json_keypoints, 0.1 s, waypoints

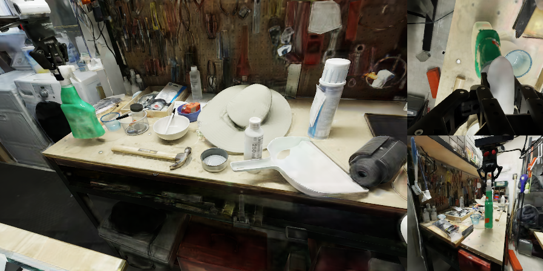R 467 29 273, -1 0 -100, 97 26 -1, 27. Camera -18 -612 441, 78 28 -57, 28 -96 -8
{"arm": {"points": [468.0, 28.7, 392.8, 444.4, 23.1, 272.9, 490.0, 35.4, 272.7]}}

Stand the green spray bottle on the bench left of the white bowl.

{"arm": {"points": [468.4, 70.5, 394.0, 458.8, 67.8, 274.0, 478.5, 72.7, 274.1]}}
